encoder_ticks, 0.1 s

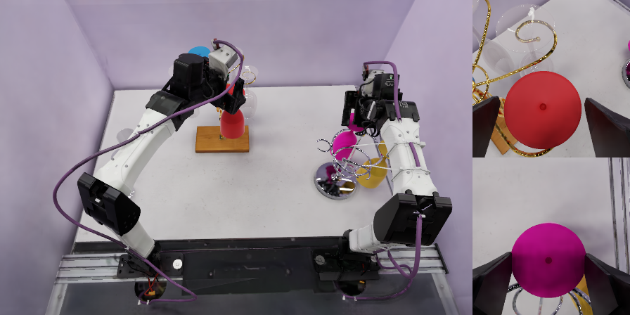R joints -8 81 83 -48 0 -1, 365 -352 252, 69 -9 -72, -12 -99 1, 75. L joints -29 94 99 -27 14 4, 406 36 352, 68 -65 -36, -69 -72 1, 91. Camera -204 25 954, 53 0 -84, -2 -100 -2
1959,2975,2988,1505,2049,2042,75,1717,3112,3172,1741,2203,2099,91

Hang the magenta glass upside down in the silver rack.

1960,2975,2986,1509,2048,2044,34,1717,3111,3171,1743,2207,2103,91
